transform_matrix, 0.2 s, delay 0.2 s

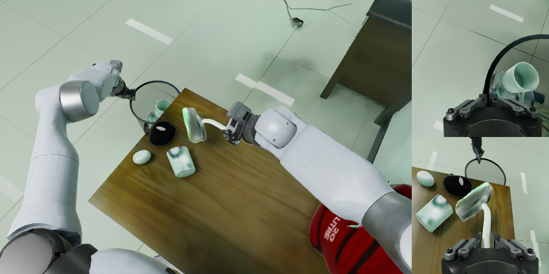R 521 150 213, 22 54 -81, 96 3 28, 19. L 567 643 -73, 33 8 -94, 41 -91 7, 5. Camera 132 -36 980, 38 25 -89, 55 -83 0
right matrix: -0.173 0.959 0.223 0.521 0.844 0.028 0.536 0.150 0.508 0.281 -0.814 0.213; gripper: 0.019
left matrix: 0.849 0.413 0.330 0.567 0.410 -0.908 0.080 0.643 0.333 0.068 -0.941 -0.073; gripper: 0.005

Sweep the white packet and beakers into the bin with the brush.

right matrix: -0.461 0.863 0.207 0.478 0.800 0.303 0.519 0.134 0.384 0.405 -0.830 0.233; gripper: 0.000
left matrix: 0.849 0.412 0.331 0.567 0.410 -0.909 0.078 0.643 0.333 0.069 -0.940 -0.073; gripper: 0.000
